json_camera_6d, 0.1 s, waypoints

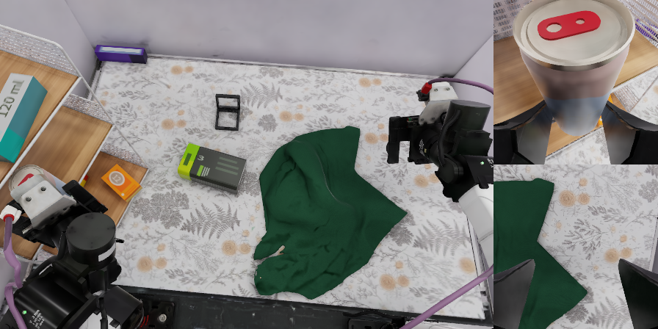R 373 -47 733, 5 -39 92, 99 -10 -10, 92. L -330 61 568, -67 -62 42, 74 -61 27, 53. Camera 854, 2 -39 -92
{"right": {"position": [0.373, -0.047, 0.733], "rotation": [-0.131, -0.916, -0.378, 0.990, -0.100, -0.099], "gripper": 0.092}, "left": {"position": [-0.330, 0.061, 0.568], "rotation": [-0.087, -0.490, -0.868, 0.741, -0.614, 0.272], "gripper": 0.053}}

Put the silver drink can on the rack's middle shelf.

{"right": {"position": [0.373, -0.047, 0.733], "rotation": [-0.131, -0.916, -0.379, 0.990, -0.100, -0.099], "gripper": 0.092}, "left": {"position": [-0.357, 0.069, 0.563], "rotation": [-0.091, -0.464, -0.881, 0.596, -0.734, 0.325], "gripper": 0.012}}
